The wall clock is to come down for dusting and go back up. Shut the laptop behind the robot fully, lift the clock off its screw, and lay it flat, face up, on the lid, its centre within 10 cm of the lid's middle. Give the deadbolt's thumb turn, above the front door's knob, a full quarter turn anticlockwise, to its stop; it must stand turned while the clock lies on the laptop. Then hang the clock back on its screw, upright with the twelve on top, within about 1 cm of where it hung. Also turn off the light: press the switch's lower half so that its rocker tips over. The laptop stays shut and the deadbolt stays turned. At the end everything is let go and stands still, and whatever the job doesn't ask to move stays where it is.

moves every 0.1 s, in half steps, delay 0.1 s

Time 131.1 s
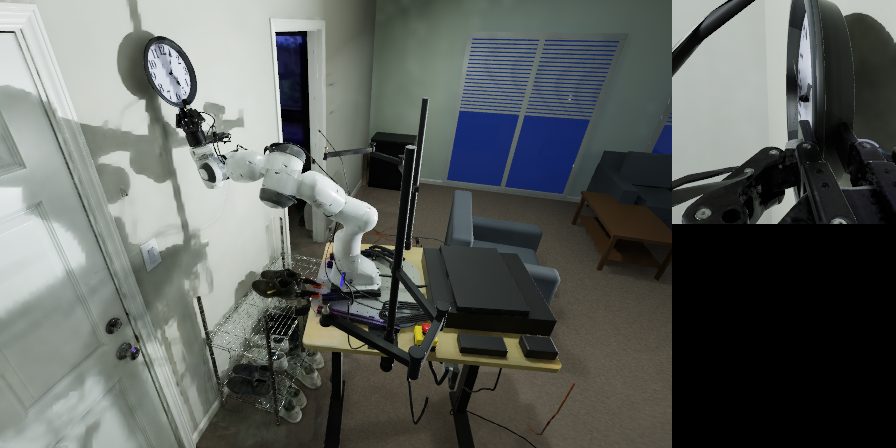C530 R348566598477403509407525528021e454610515

R446510527501502489490
R446510527498504483490
R446510521496502477490
R447508515496502474490
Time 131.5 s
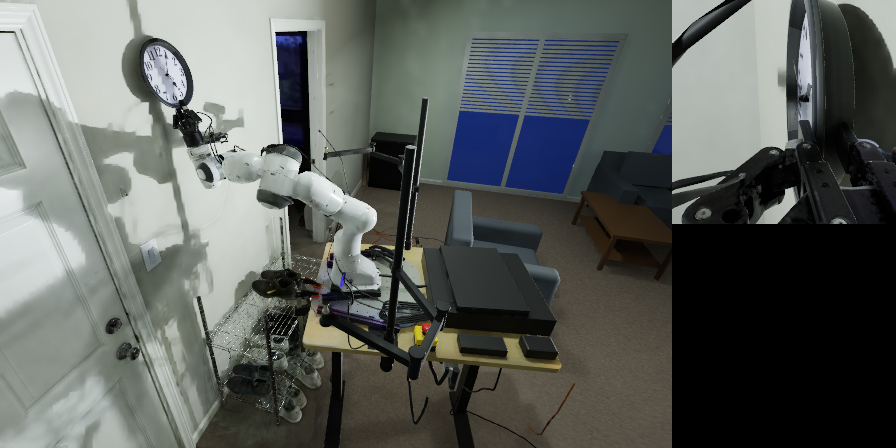C530 R343567601474404510408528528021e451611517

R451506514496502474490
R451508514494502473490
R450508513494502473490
R451508511494502473490
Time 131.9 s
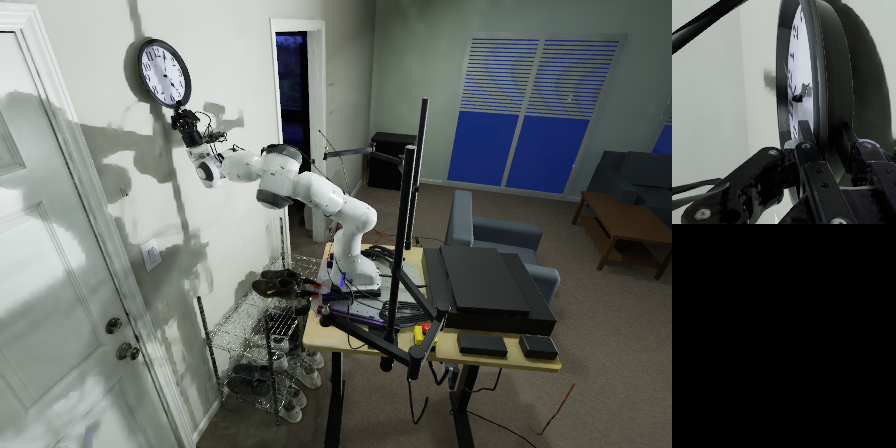C530 R340568602469405511410532528022e451611517

R450508513494502473490
R457506512494502476490
R460506512496502477490
R462506512494502478490
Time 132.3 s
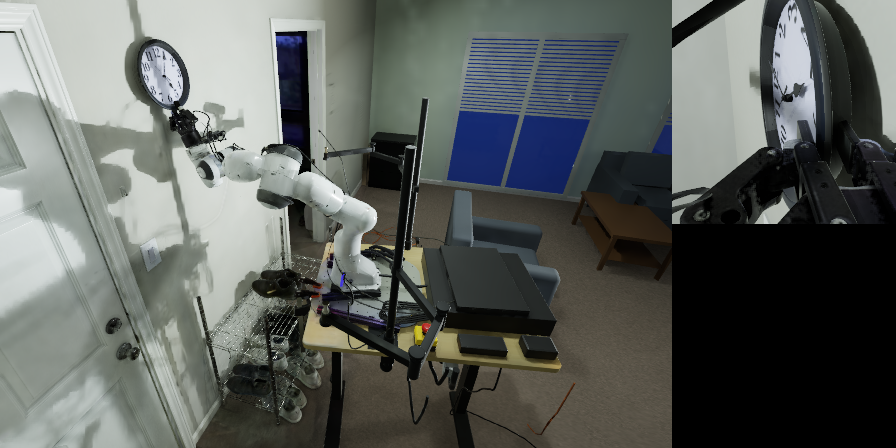C530 R338569602465407512411537527023e452611517

R464504511495502480490
R467504511495502483490
R471502510495502483490
R471502510497502484490
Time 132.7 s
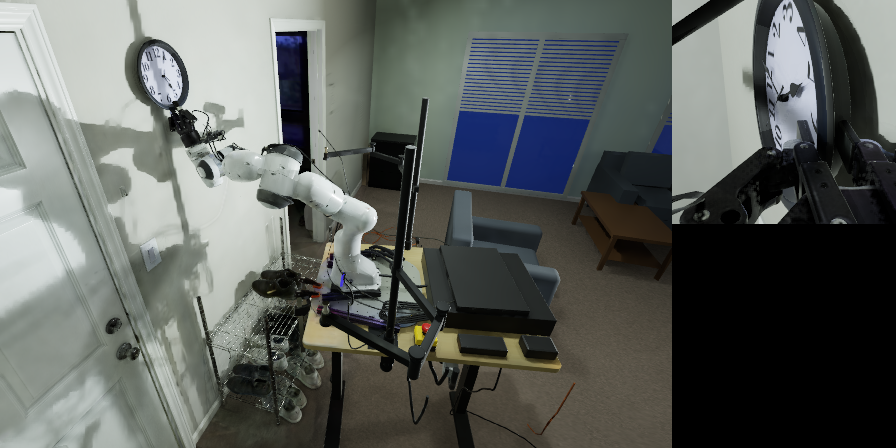C530 R336569602463408512412539527023e452611517

R474502510497502484490
R474502510497502484490
R478502509496502487490
R484500506498502491490
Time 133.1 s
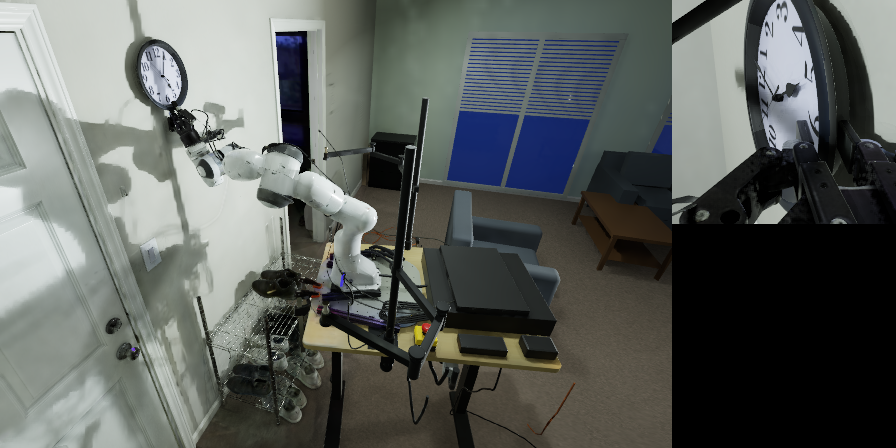C530 R334569603460409513413542527024e452610517

R490502504497502494490
R496502501
R499504499
R501504499
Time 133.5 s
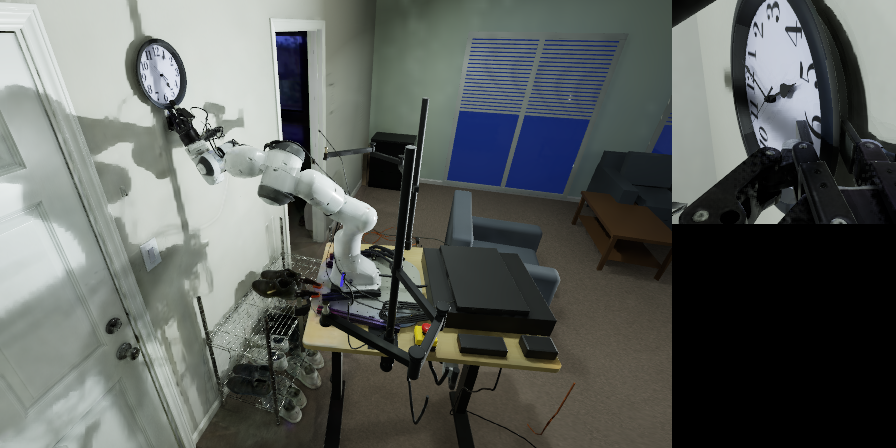C530 R333569604456411514415546527025e453609518

R501504499
R503504500
R503504500
R503504500
R503504500
R503504500
R503504500
R501506499
R500508497503500500490
R500514497
R500516497
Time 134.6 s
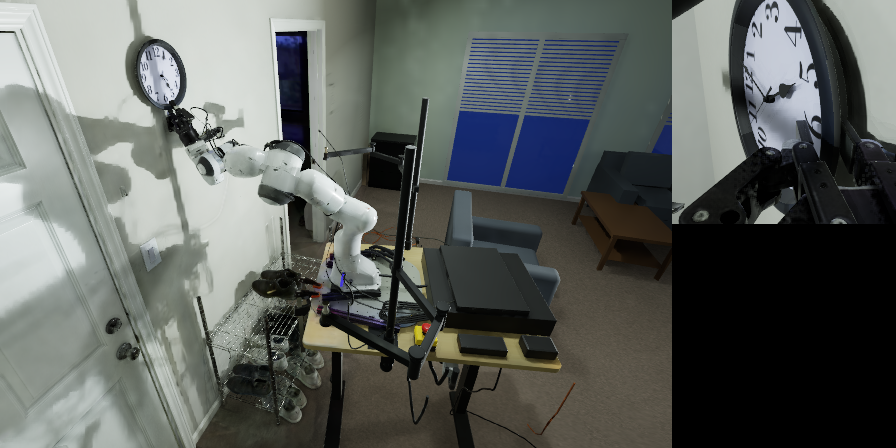C530 R332569604456411515416546527025e453609518

R500516497
R500514497
R503510497
R503506497505500503490
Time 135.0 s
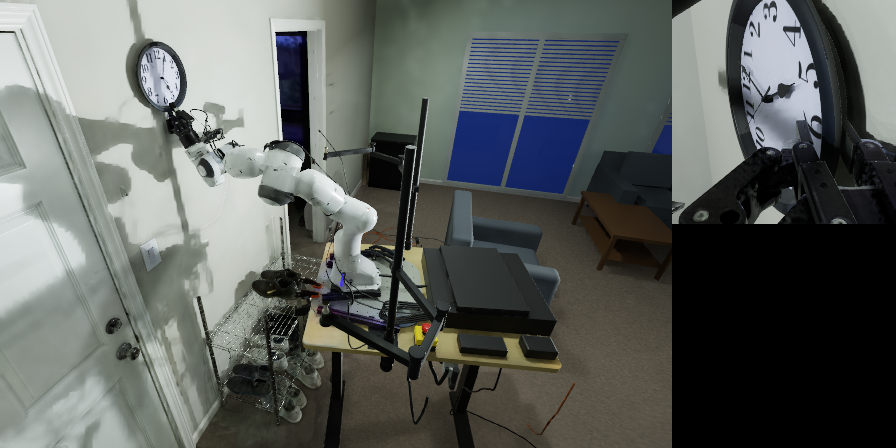C530 R332571604455412515416547527025e453609518

R503502497505500503490
R503500497505500503490
R503500497505500503490
R503500497505500503490
R503500497
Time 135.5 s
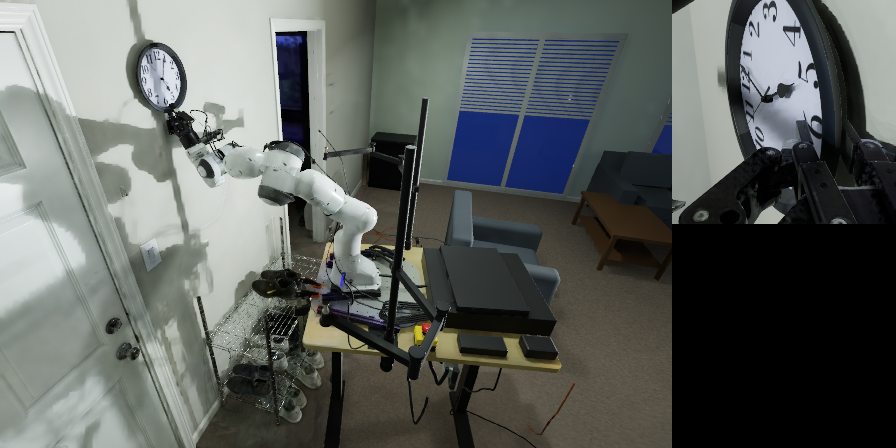C530 R332572604455412515416547527025e453609518

R504498499
R504496499
R503496500
R503496500
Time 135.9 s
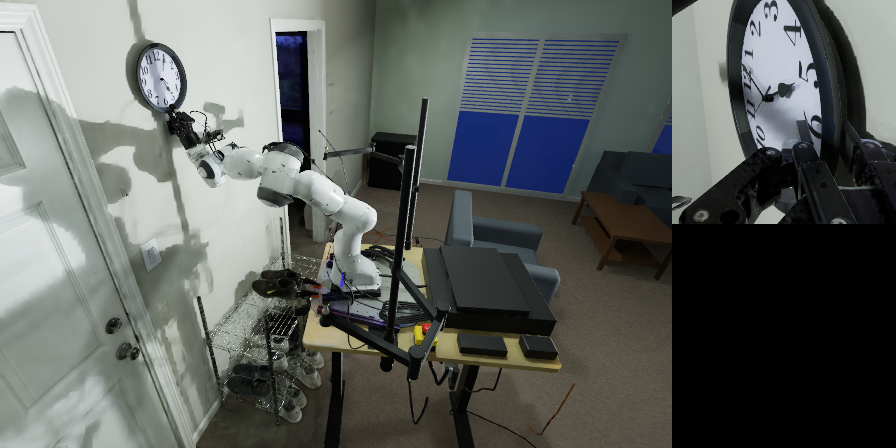C530 R332572603455411513416546529025e452610518

R503496500
R503496500
R503496500
R501496501
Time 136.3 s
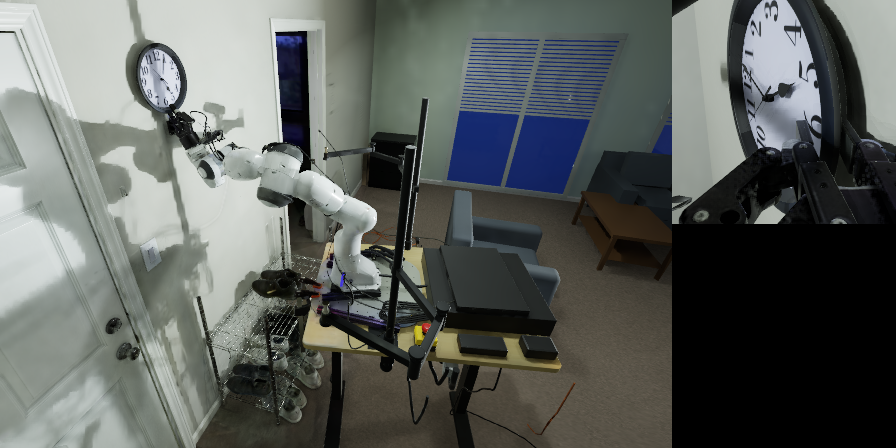C530 R332572603456411513416546529024e452610517

hold
hold
hold
hold
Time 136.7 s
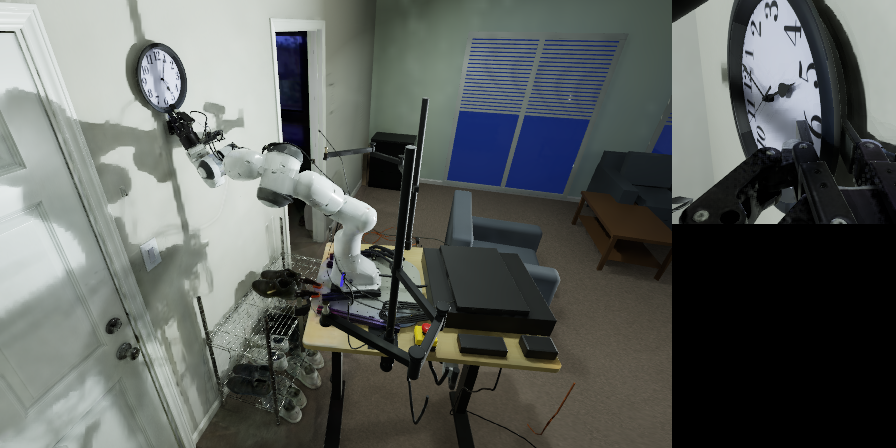C530 R332572603456411513416546528024e452610517

R500498500500500500514
R500498500500500500510
R501498501500500500510
hold
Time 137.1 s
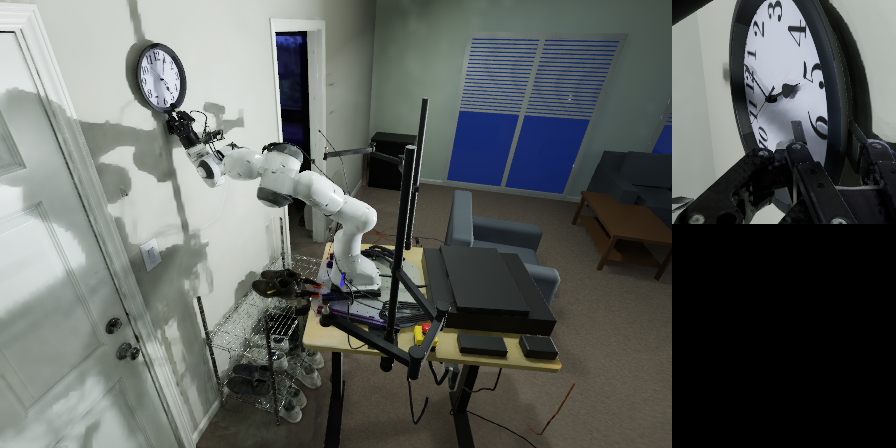C530 R332571603457411513415545528033e452610517

R498508504
R498510504
R499510501
R499510501
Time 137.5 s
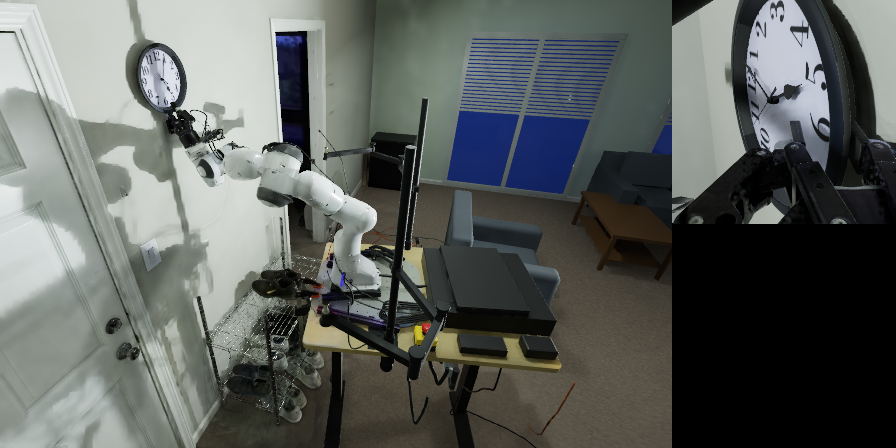C530 R333571603457411513415545528034e452610518

R499510501
R499510501
R499508501
R499508499
R499508499
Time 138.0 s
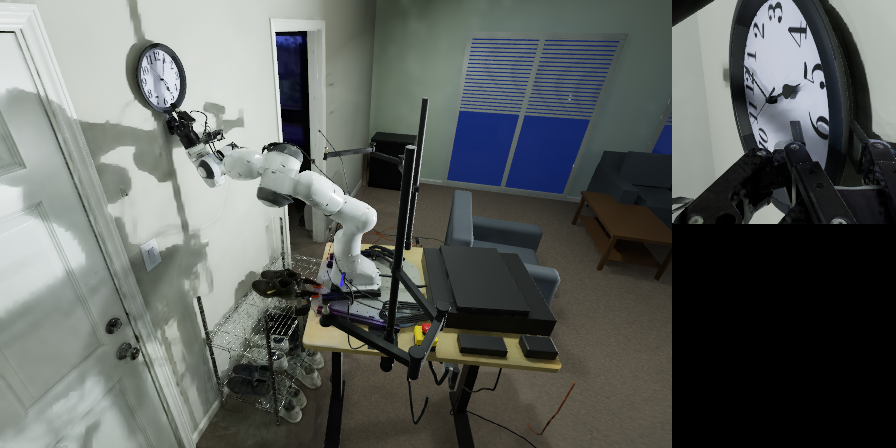C530 R333572604457411513415545528034e452610518

R499514499
R500520497
R503528497
R507534496
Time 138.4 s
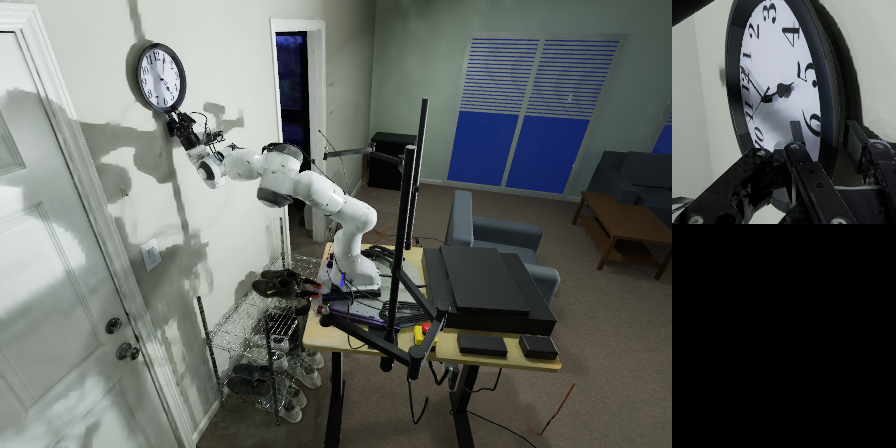C530 R332575604455412514416547528034e452611517

R520542493
R532546488
R549550480
R560548474
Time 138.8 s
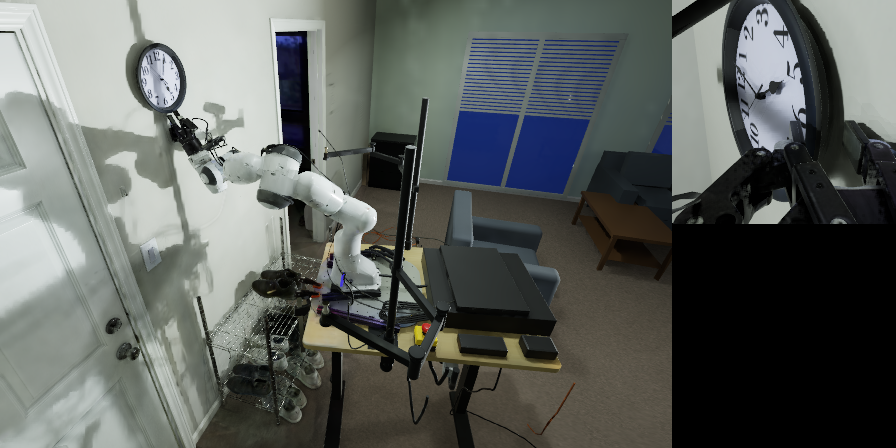C530 R334580604455412514416547527034e452611516

R558540472
R557530473
R554520479
R549512483
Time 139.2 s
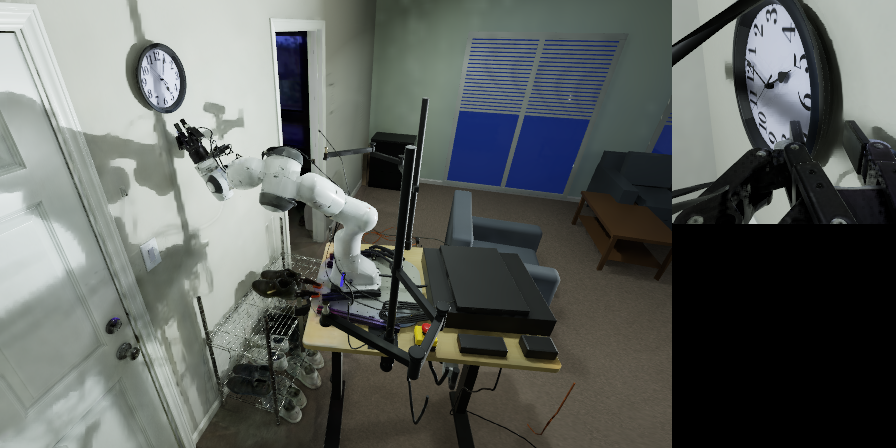C530 R340587601455412514416547527034e454612512

R543508485
R538504488e514504474
R532502488e513504478
R531500486
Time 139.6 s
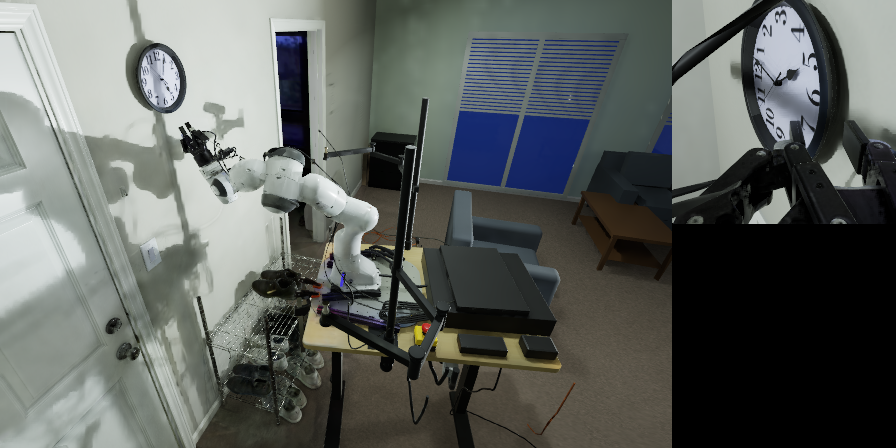C530 R344590600455412514416547527034e456611510

R529500485
R529502485
R526500487
R520498490
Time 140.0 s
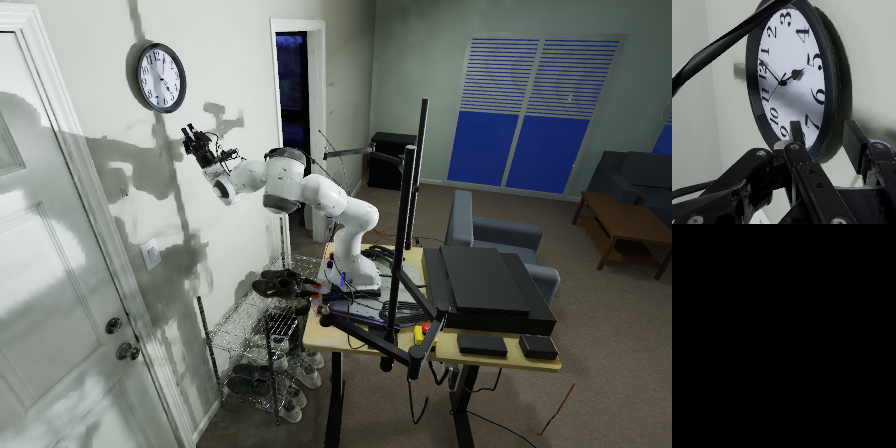C530 R347591599455412514416547527034e457611508

R516494491
R513492491
R512490489
R512492489
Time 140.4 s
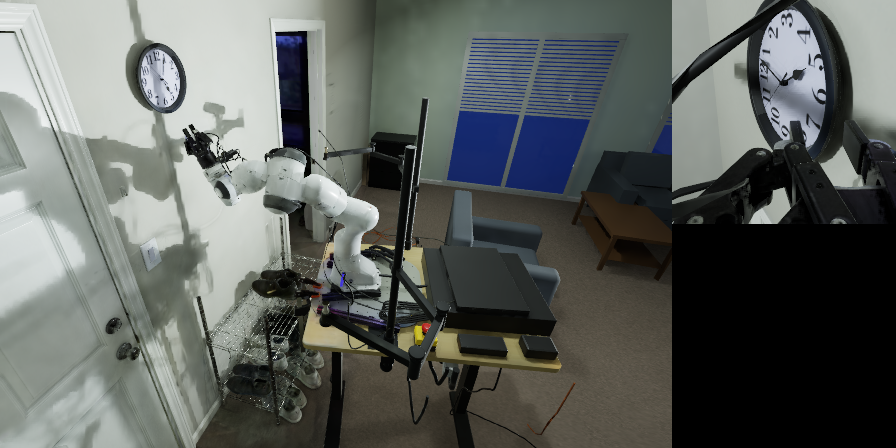C530 R348592599455412514416547527034e457611508

R510494491
R506498492
R503500495
hold
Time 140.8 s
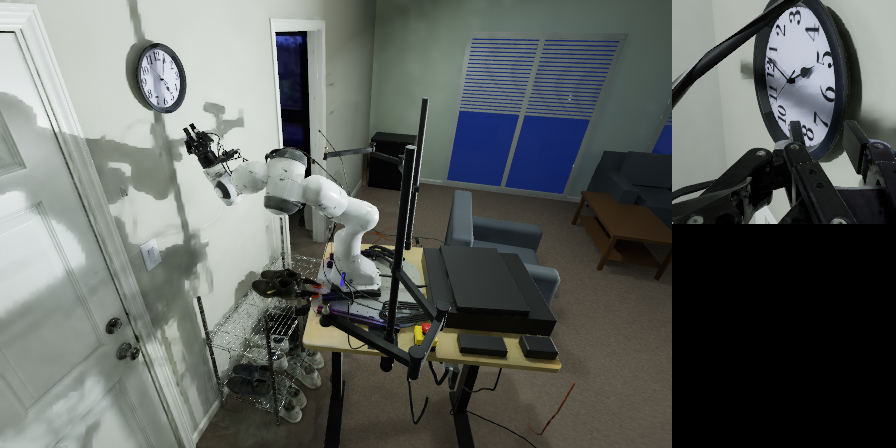C530 R349591598456411513415546528034e458611507

hold
hold
hold
hold
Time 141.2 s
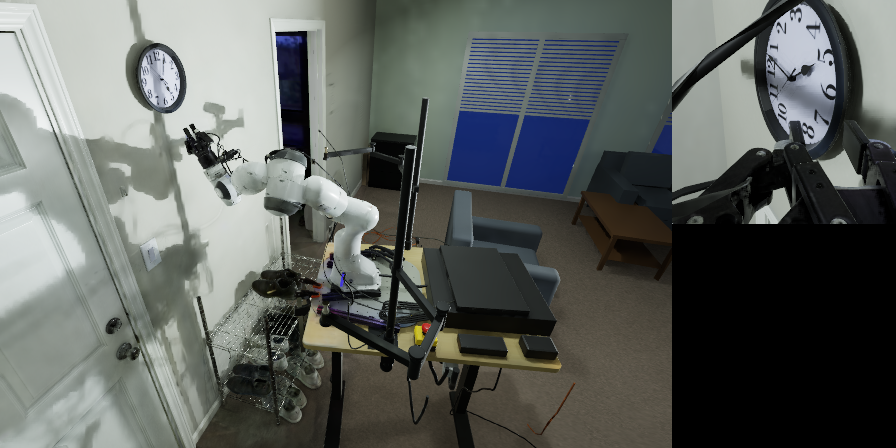C530 R349591598456411513416546528034e458612506

hold
hold
hold
hold
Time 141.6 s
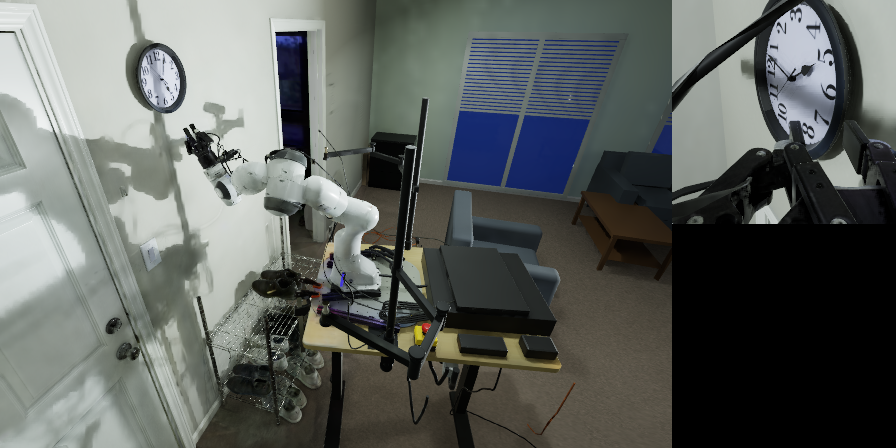C530 R349591598456411513416546528034e458612506

hold
hold
hold
hold
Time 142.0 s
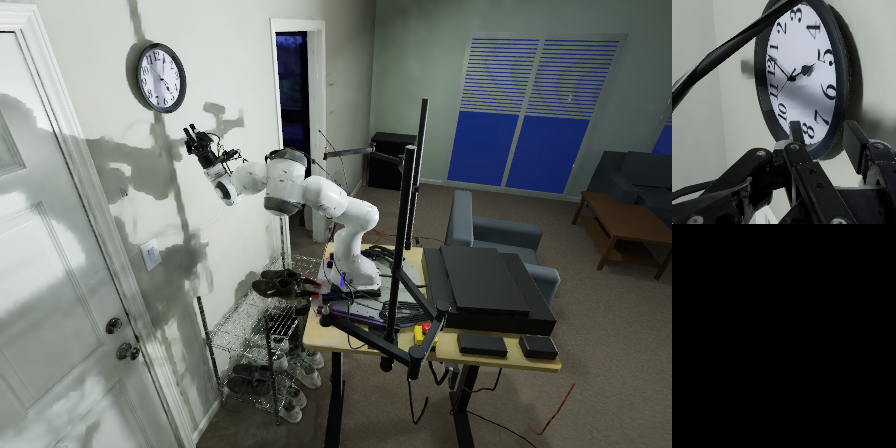C530 R349591598456411513416546528034e458612506

hold
hold
hold
hold
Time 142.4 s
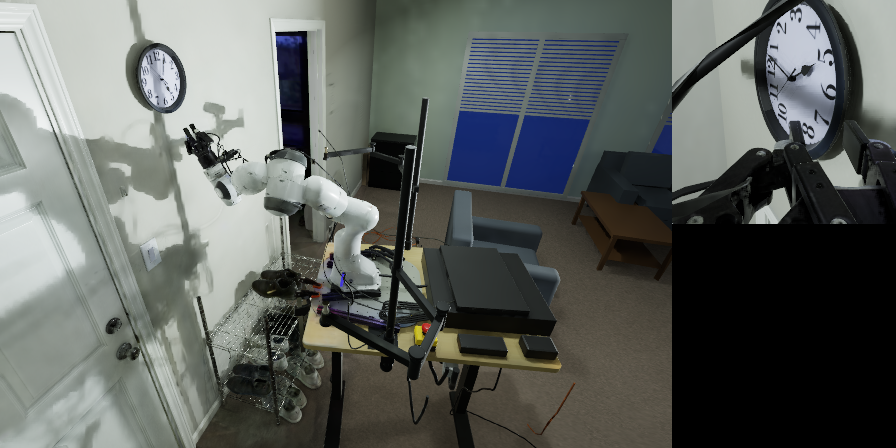C530 R349591598456411513416546528034e458612506

done
